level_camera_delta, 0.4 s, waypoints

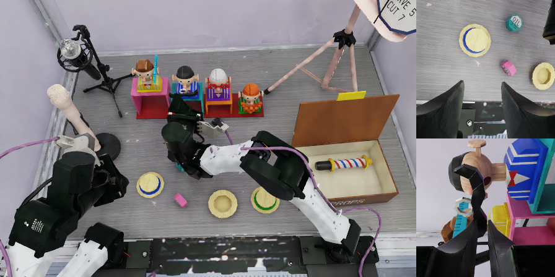R -120 792 578, 14 2 99, -2 100 -2, 11. L -251 739 296, 11 68 72, 94 -30 15, 41. Camera 957, -3 87 49, 100 4 0

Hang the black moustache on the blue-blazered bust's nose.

R503504501500503500489 L500500500500500500501
